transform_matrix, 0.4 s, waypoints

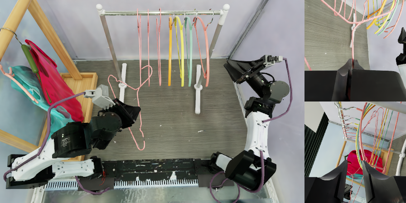R 336 -291 437, 79 57 22, 31 -7 -95, 31. L 171 74 397, 84 -41 -35, -5 -71 70, 3. Camera -86 28 947, 46 -2 -89, -3 -100 1
right matrix: 0.524 0.307 0.795 0.336 -0.821 -0.067 0.567 -0.291 0.227 -0.949 0.217 0.437; gripper: 0.031
left matrix: 0.537 -0.047 0.842 0.171 0.577 -0.709 -0.407 0.074 0.616 0.704 -0.354 0.397; gripper: 0.003

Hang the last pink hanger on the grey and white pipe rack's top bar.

right matrix: 0.524 0.307 0.795 0.336 -0.821 -0.066 0.567 -0.291 0.227 -0.949 0.217 0.437; gripper: 0.032
left matrix: 0.541 -0.283 0.792 0.223 0.648 -0.460 -0.607 0.078 0.536 0.841 -0.066 0.451; gripper: 0.000
